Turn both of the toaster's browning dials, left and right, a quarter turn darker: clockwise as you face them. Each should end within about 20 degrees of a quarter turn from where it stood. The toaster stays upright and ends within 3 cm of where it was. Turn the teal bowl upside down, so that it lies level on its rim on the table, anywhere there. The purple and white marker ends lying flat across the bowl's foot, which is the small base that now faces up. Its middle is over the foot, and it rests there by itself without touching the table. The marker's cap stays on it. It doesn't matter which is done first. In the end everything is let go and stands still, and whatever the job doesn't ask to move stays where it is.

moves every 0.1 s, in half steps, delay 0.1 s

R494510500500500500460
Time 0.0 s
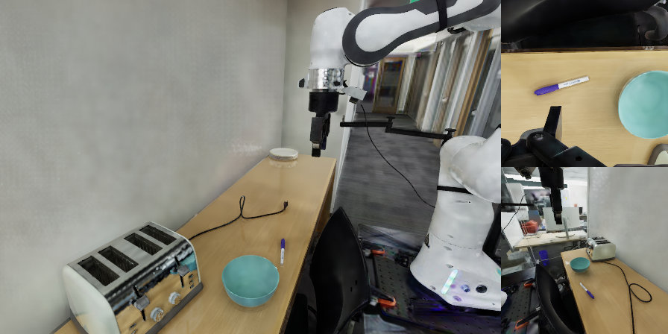C520 R549552414500600495457495410088e661470374

R488522500498500500460
R470552501498498502460
R454578500496498504463
R436610499492496504473
R426630499490494504483
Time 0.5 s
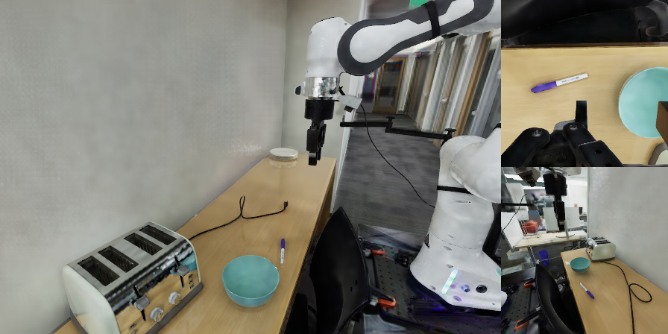C520 R546559414499600495457495410049e656469376

R420642503490494504493
R416648505490492504500
R416648505488492504500
R414646506488492504500
R412644508490494504500
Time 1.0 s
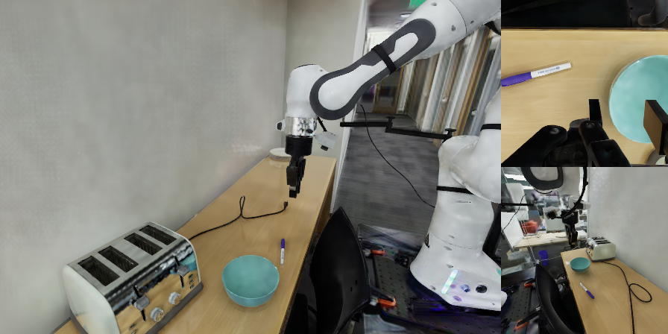C520 R532584413496599490460489409037e636466383

R408642510490494504500
R404642510490494504500
R401644512490492504500
R405636512492492504500
R412628510494492504500
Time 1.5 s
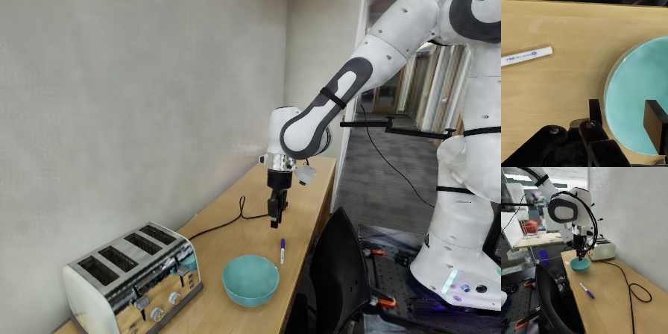C520 R519610414495599484463483409037e608470391

R426598507494494504500
R440570506496496504500
R458536506496498504500
R470512509498498506500
R480498507498498506500
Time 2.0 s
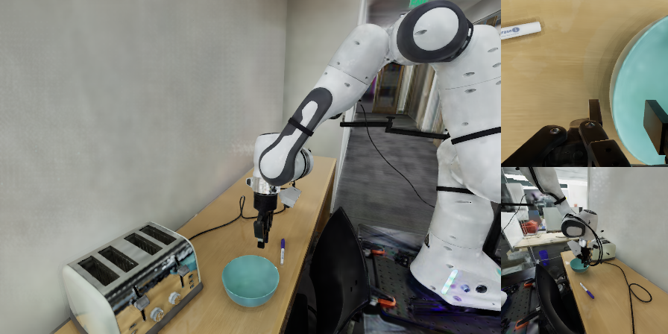C520 R510627414495598482465481408037e590479396

R484492507
R488492506
R490494504
R492494504
R496496502
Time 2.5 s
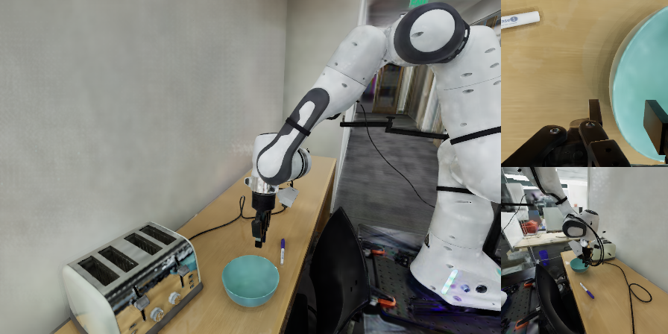C520 R508627415494598481466480408037e590480397

hold
hold
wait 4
R500510498
R500520496
R502546490
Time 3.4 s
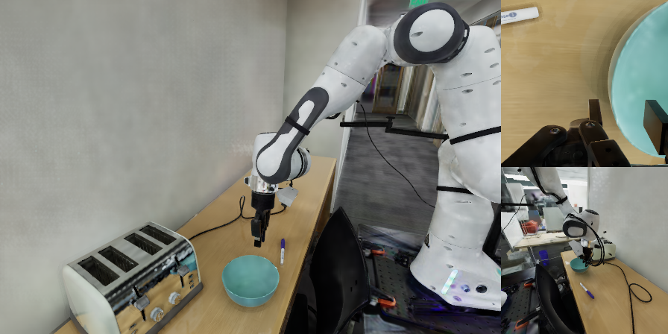C520 R508626415493598480467479408037e589480397

R503570486
R503580484
R503582486
R500566490
R494550496
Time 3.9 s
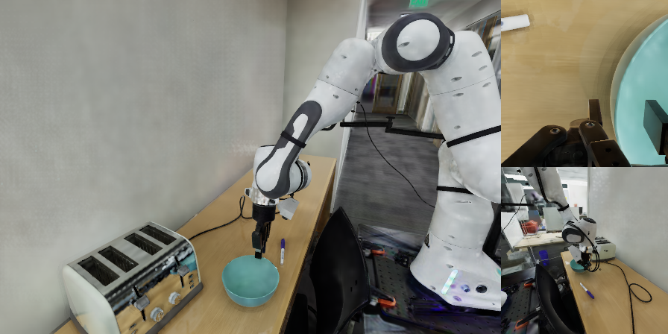C520 R509636412493598481467479408037e584484398

R492530500
R492516502
R492508504
R494504502
R496504502500500500462
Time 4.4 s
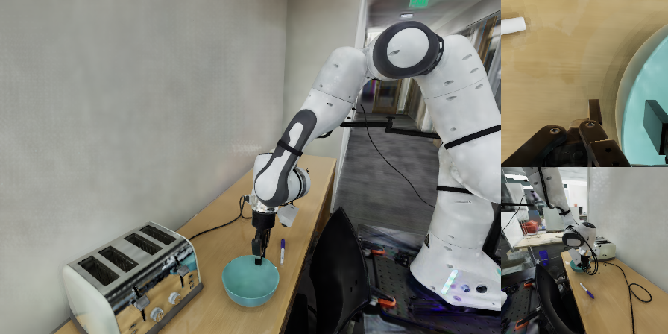C520 R508641411493598481467479408037e581487400

R498504500500500500462
R500504500500500500465
R500504500500500500476
R500502500500500500486
hold
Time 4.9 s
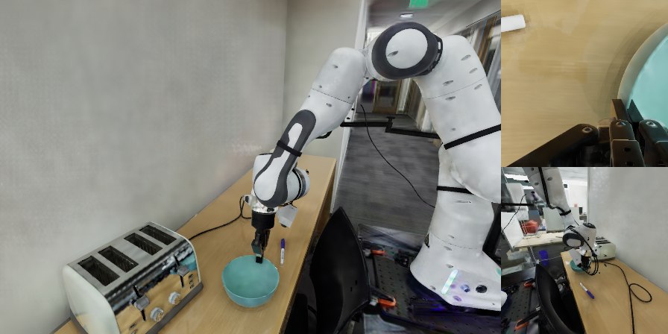C520 R508641412493598481467479408004e581487400

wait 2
R502490500
R502478502
R495448516510498498497
R491418530522496497497
R484402545542494494497
R480394549556494492497
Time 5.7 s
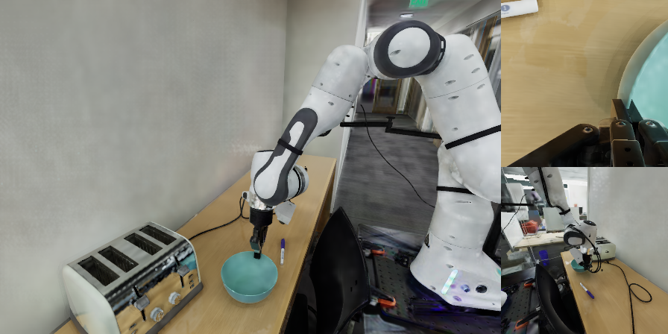C520 R506638416493599487469485406004e581486397

R482400539564496491497
R485410533566496493497
R489418532568496493497
R491422534570496493497
R489428536572498493497
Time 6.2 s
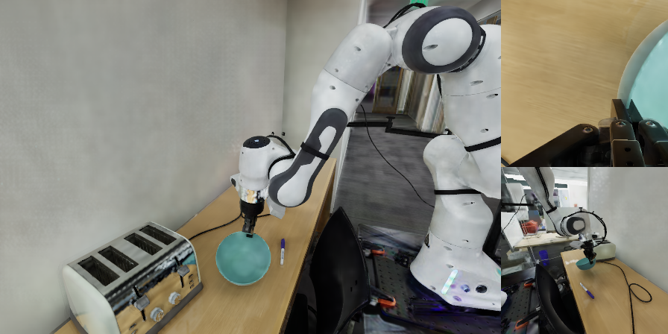C520 R500623424495596527477525406004e584482381

R481432535574498495497
R475440535576496495497
R468444537578496497497
R467446535580496497497
R465444535582494499497
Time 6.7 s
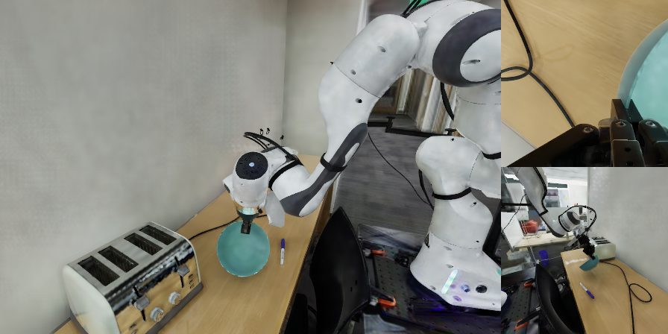C520 R498614427497577563485562423004e584486363

R463444533582492499497
R461446530584490501497
R459448528584490503497
R459448524584488503497
R457454522584488503497
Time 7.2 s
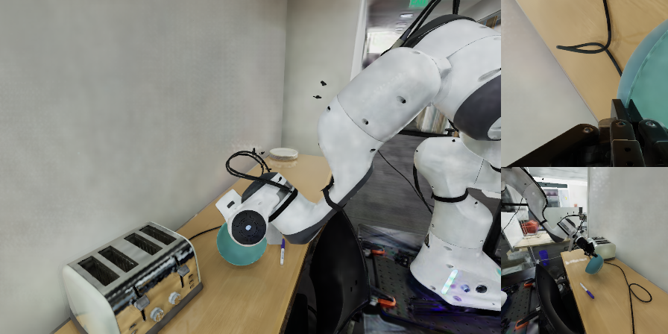C520 R495610431495543590493590457004e580500344

R457460520586486503497
R455474518584484505497
R455486514584484505497
R456500508574484505497
R456508504568484507497
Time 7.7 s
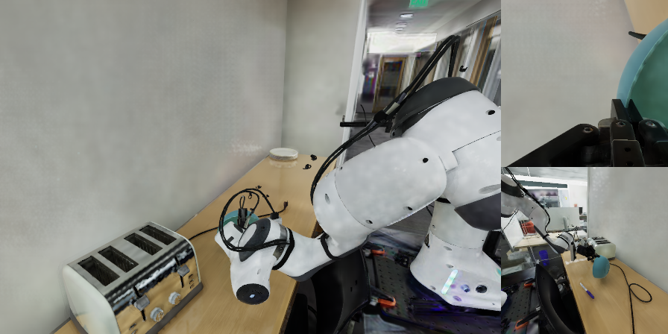C520 R493610435490500600499600500004e575525330

R458504498552484508497
R462500494538486510497
R466486491524490509497
R470480489512492510497
R475476487506494510497
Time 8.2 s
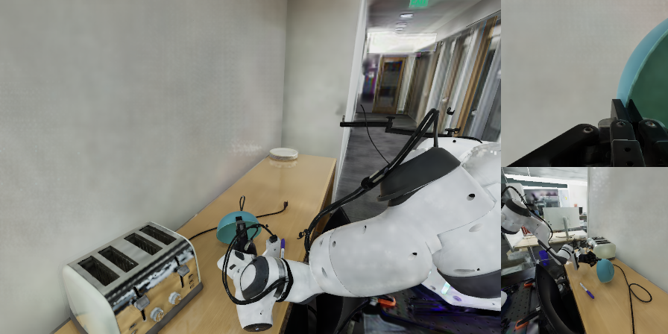C520 R490615437485475596501597526003e574548328

R479476487502496510497
R478474489502496510497
R480474489502496510497
R484476493502496510497
R492478496502498508497
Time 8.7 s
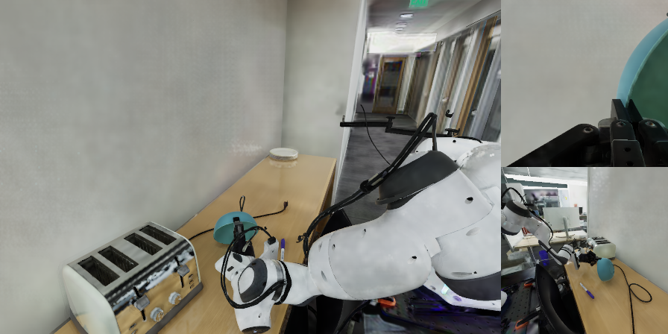C520 R488615436483473595498596527003e573549328

R498484500
R502490500
R504496500
R506500498
R506502498
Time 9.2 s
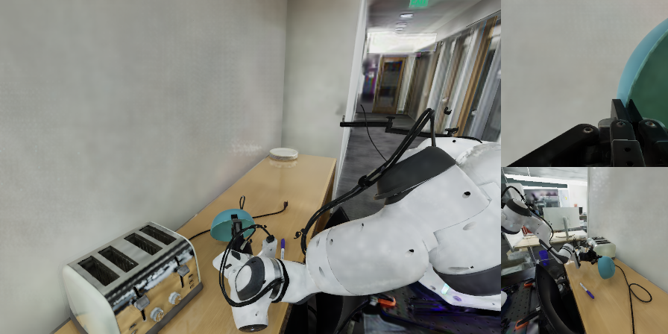C520 R486612436484472595495596527003e573548329

R506502498
R506502500
R506502500
R504500500
hold
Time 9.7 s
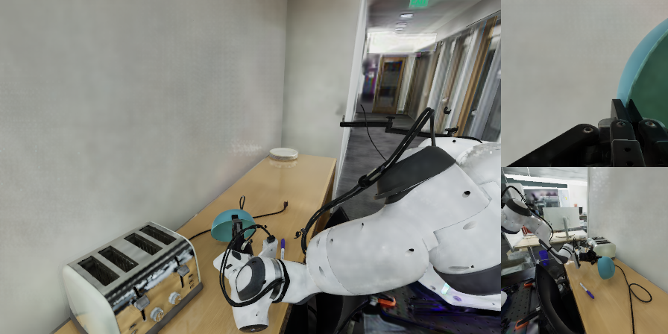C520 R487613436484472595495596527003e573547328

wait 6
R500512500
R500522500
R500522500
R498516502
R496514498500500500514
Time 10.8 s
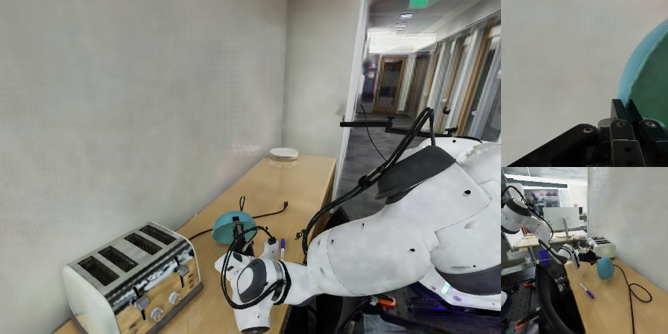C520 R488614435483473595496596526003e573547328

R496514492498500500506
R499516480488500498505
R501518468480500497495e502450502
R504518458466500495506e506418502
R506518454454502492506
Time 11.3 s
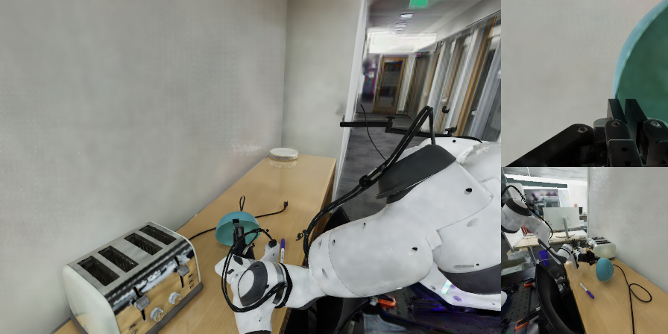C520 R488616432483476596496597523009e573545328

R510524456448502490516
R514530459445502486510
R515540465445502484521
R517550469447502484512
R517558479449502484526
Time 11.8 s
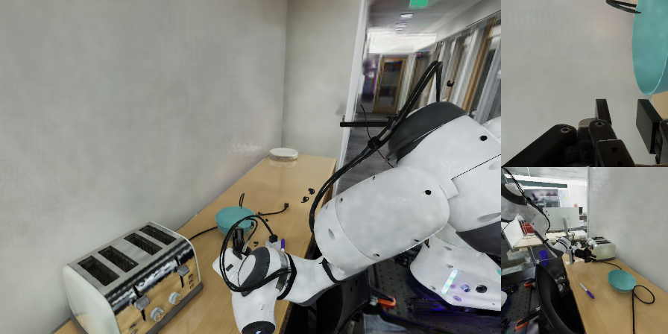C520 R488620424482503598498600497032e575530329

R515564487451502486516
R510570494455502486531
R508572498459502486522
R506572500465500487526
R506568500470500489516
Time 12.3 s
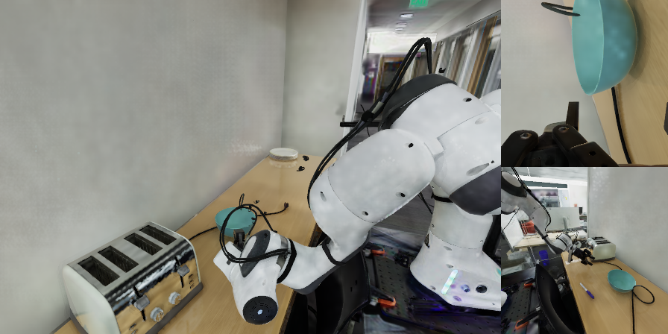C520 R489630421483528594503596472067e573520335

R506560498476500489518
R504554496478500491513
R504542492478500491505
R502532490476500491500
R505522482476500491500
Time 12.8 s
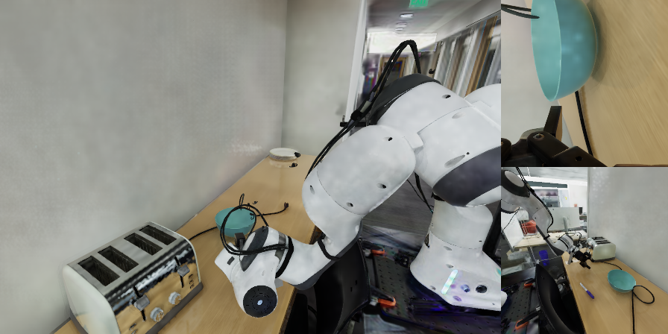C520 R490638421483539590505592461087e570519339

R507516476476500489500
R511514466476500489500
R516514459476502489500
R518516451476502491500
R520518447474500491500
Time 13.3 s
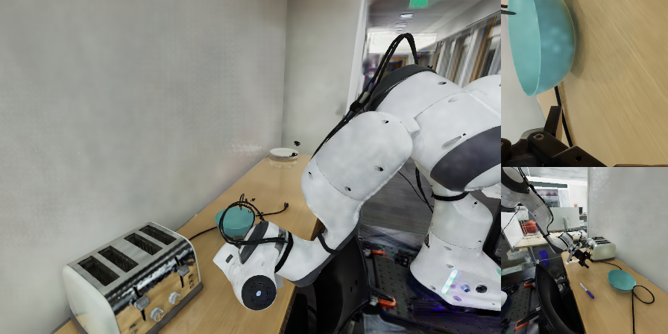C520 R489640416484548586507587452087e571515342

R518492453478502495500
R518466461480504499500
R498456448482508505460
R485454431482510511460
R460472404483512515460
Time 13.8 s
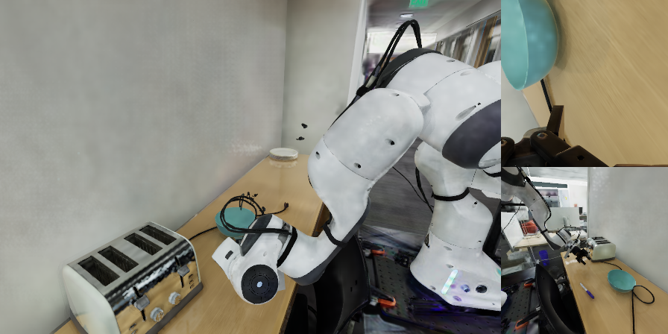C520 R489636407483556581503582443080e574508344

R443488386485514519464
R423502373487516521474
R411510370487518525484e481554477
R405518372489518528494
R401526376489518528500
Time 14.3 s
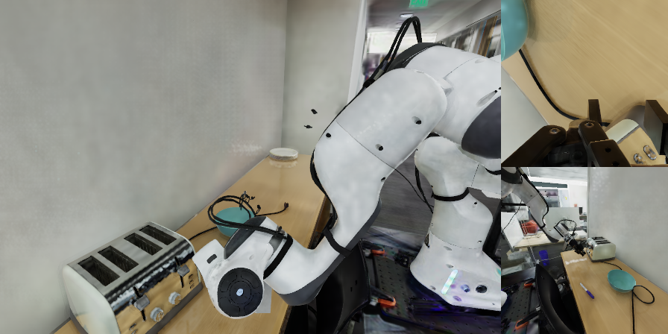C520 R478629384481563576487575435038e576506342

R397534378489518528500
R395538378489518528500
R401542386489516526500
R406542392491516524500
R425544419493512518500
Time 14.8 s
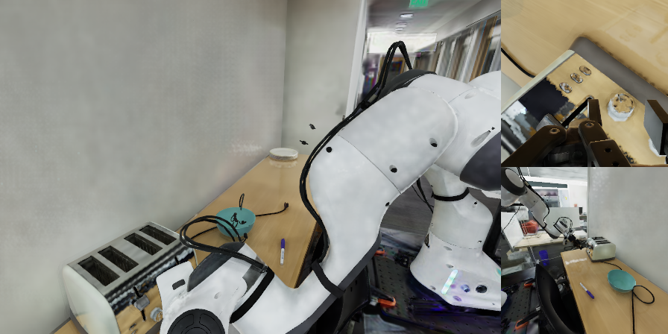C520 R462628361476565572467565431038e573516338

R442544440496510512500
R461546466496506506500
R477544481
R486540489
R494538492
